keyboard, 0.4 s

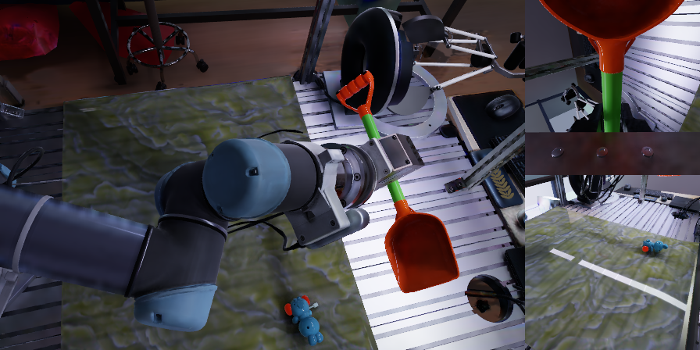R 253 547 289, 70 62 35, -62 77 -13, 18. Camera 819, 7 89 45, 100 -7 0

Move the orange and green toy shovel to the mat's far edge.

> d15 f83 w21 k6 j26 x18
